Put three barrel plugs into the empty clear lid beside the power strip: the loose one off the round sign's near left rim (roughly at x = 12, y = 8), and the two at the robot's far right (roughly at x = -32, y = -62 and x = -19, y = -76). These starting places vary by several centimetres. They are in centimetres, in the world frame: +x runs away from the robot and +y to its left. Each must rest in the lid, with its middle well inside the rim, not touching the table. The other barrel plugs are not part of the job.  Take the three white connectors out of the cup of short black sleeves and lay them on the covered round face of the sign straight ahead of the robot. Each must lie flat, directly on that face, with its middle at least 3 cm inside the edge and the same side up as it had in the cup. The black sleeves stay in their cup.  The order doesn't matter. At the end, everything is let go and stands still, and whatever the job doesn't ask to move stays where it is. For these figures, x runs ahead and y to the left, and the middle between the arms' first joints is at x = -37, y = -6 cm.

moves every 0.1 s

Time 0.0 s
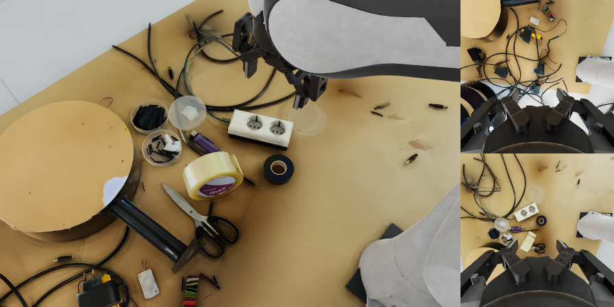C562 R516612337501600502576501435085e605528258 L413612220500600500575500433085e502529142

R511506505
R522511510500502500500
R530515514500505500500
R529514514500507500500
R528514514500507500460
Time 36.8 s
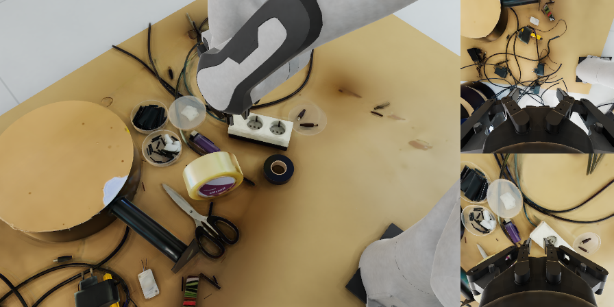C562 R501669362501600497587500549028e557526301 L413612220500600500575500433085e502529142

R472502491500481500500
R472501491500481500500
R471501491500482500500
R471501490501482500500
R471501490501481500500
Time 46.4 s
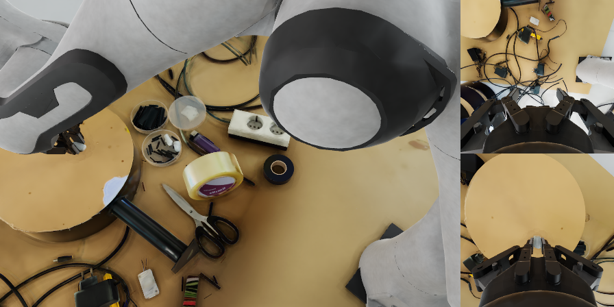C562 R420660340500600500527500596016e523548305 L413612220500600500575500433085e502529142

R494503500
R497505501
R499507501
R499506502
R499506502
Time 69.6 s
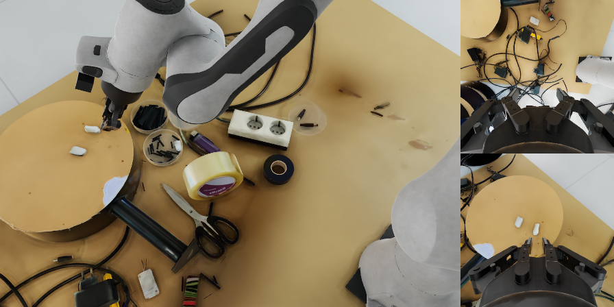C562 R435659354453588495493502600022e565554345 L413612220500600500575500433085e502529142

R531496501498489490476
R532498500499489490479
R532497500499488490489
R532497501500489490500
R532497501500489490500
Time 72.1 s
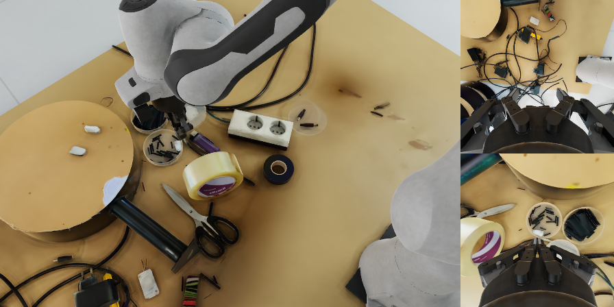C562 R471675356506599489448513584001e570555347 L413612220500600500575500433085e502529142

hold
hold
hold
R499501498497500498499
R497503496494501496499
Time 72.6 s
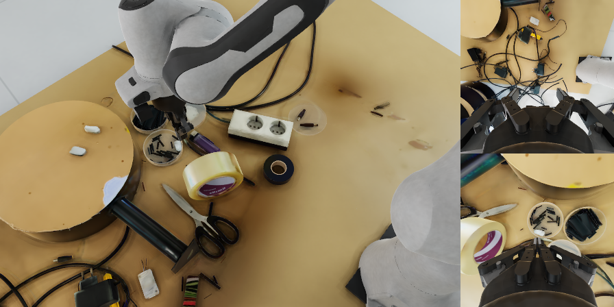C562 R471675355508599486448516584001e569555347 L413612220500600500575500433085e502529142

R494503498495501496499
R493504499495500497499
R495504497494500496499
R496504498495500497499
R494504499495500497499
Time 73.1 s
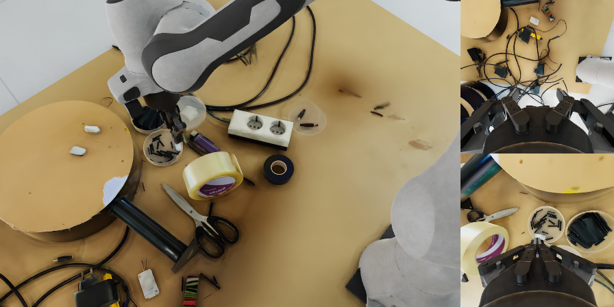C562 R469677354513596477450527582001e565561350 L413612220500600500575500433085e502529142

R494504496494501496499
R495503498495501496499
R494505499495500497499
R496505497494500496499
R496505499495500497499
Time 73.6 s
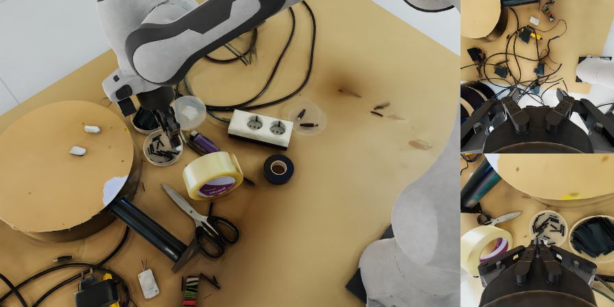C562 R467679352519592467452538579001e561566352 L413612220500600500575500433085e502529142

R496506501
R498506499
R500506499
R499507500
R499505501
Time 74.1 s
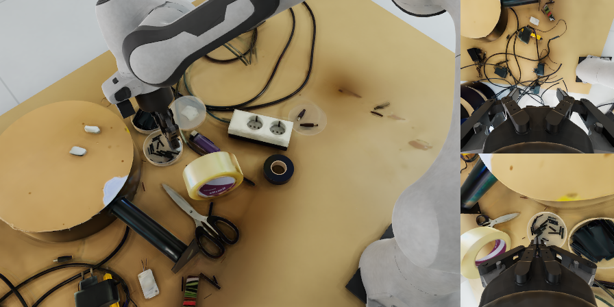C562 R466681352520592466452539579001e559569353 L413612220500600500575500433085e502529142

R499504501
R499504500
R499504500
R499505500
R499505501
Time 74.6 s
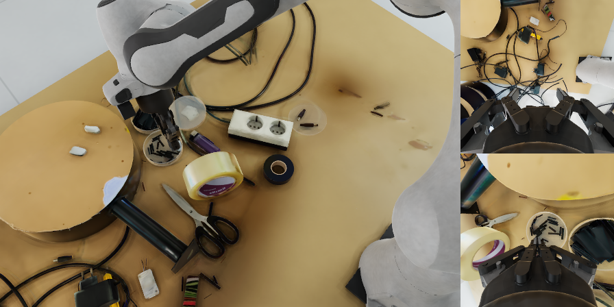C562 R466682352520592466452539579001e559569353 L413612220500600500575500433085e502529142

R499504501
R498504501
R498505501
R498506501
R500500500
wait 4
R500500500505497504514
R499501501510493507505
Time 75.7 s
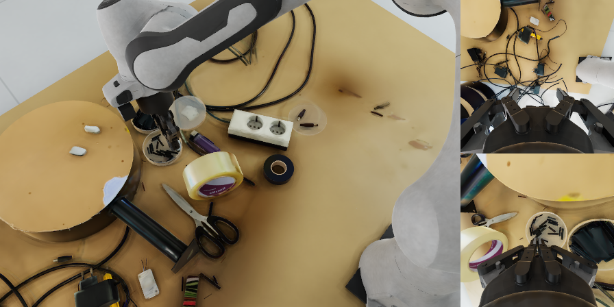C562 R466682352517594471448534579008e560568353 L413612220500600500575500433085e502529142

R500501500511491508509
R500501499508492506500
R498500502505493505509
R498500502504492504505
R498501501503492503509
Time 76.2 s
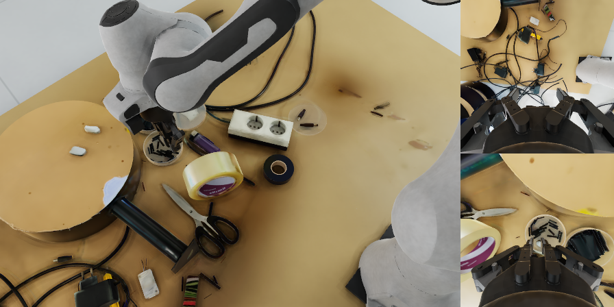C562 R465682352512598485434519573018e562563351 L413612220500600500575500433085e502529142

R498502501503492502506
R498501501502496501500
hold
hold
R500502500
R500503500
R500503500
R500500500
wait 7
R500492502500500501500
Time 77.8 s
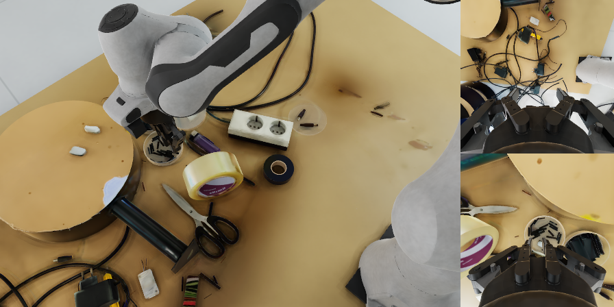C562 R465682353511599488430516570023e563562350 L413612220500600500575500433085e502529142

R501485503499501502500
R504483506497504507500
R507488507494507511500
R510496508493508514500
R509499508494508514500
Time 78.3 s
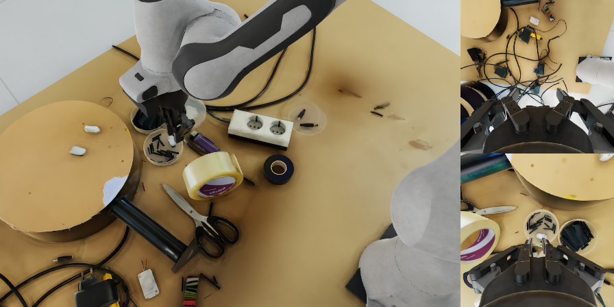C562 R467677357493598481437510577023e575560351 L413612220500600500575500433085e502529142

R503499502497504508500
R502498502498503507500
R500497503498505508500
R504498506497506510500
R506500503498502505500
